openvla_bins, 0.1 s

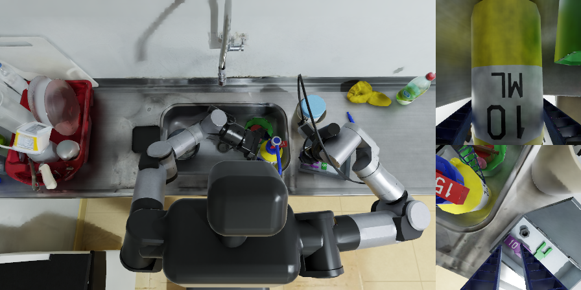R 338 36 1063, -8 8 99, 86 -51 11, 29. L 218 36 1158, 84 43 33, 33 -89 31, 88. Camera 1218, 0 -33 -94

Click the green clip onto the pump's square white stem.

136 134 131 130 132 152 74 128 128 128 128 128 128 118
